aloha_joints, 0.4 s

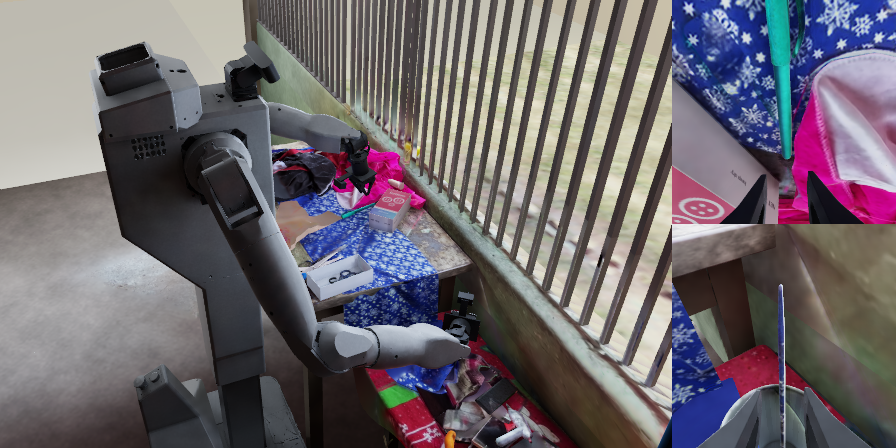R joints -18 -41 37 66 -37 10 37, 648 -267 139, 62 72 -32, 75 -66 -1, 26. L joints 48 59 -67 -99 -45 -35 68, 576 306 266, 20 4 -98, -21 98 0, 24. Camera -240 -1430 1437, 31 76 -56, 93 -38 0
[0.842, 1.038, -1.170, -1.735, -0.791, -0.615, 1.182, 0.27, -0.307, -0.723, 0.650, 1.144, -0.645, 0.180, 0.638, 0.29]

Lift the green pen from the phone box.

[0.842, 1.038, -1.170, -1.735, -0.791, -0.615, 1.182, 0.27, -0.310, -0.724, 0.652, 1.145, -0.644, 0.176, 0.644, 0.30]
